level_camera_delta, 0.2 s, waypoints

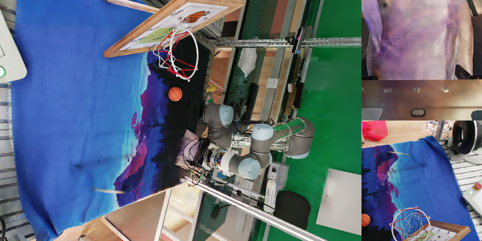R 765 524 -491, 26 94 -21, -63 0 -77, 106. Camera 579, 74 58 -33, 62 -79 0

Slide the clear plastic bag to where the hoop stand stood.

R501504499500500500501
